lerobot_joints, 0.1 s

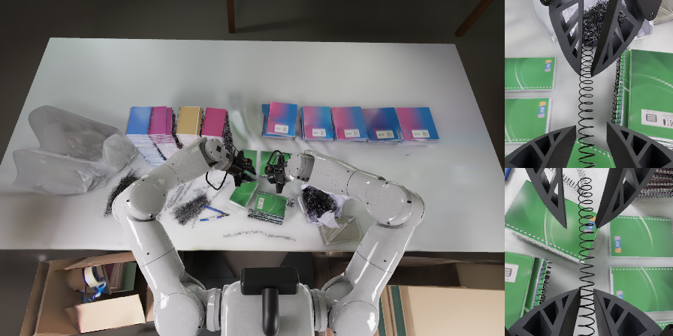R joints 32 -65 -57 -96 81 14 24, 463 -48 172, 18 41 -89, 98 -8 16, 11. L joints 159 62 -131 -79 -79 -1 -46, 466 24 177, -5 -64 -77, -100 6 1, 33. Camera 58 47 1235, 39 -1 -92, 0 -100 2
{"right_j1.pos": 32.0, "right_j2.pos": -65.3, "right_j3.pos": -56.7, "right_j4.pos": -96.4, "right_j5.pos": 80.9, "right_j6.pos": 14.1, "right_j7.pos": 24.2, "right_grip.pos": 12, "left_j1.pos": 159.2, "left_j2.pos": 62.4, "left_j3.pos": -130.8, "left_j4.pos": -79.3, "left_j5.pos": -78.5, "left_j6.pos": -0.8, "left_j7.pos": -46.4, "left_grip.pos": 37}

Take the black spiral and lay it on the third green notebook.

{"right_j1.pos": 31.9, "right_j2.pos": -65.0, "right_j3.pos": -56.7, "right_j4.pos": -97.0, "right_j5.pos": 82.9, "right_j6.pos": 15.5, "right_j7.pos": 22.0, "right_grip.pos": 0, "left_j1.pos": 154.3, "left_j2.pos": 57.7, "left_j3.pos": -129.0, "left_j4.pos": -85.1, "left_j5.pos": -77.2, "left_j6.pos": 0.8, "left_j7.pos": -46.0, "left_grip.pos": 38}
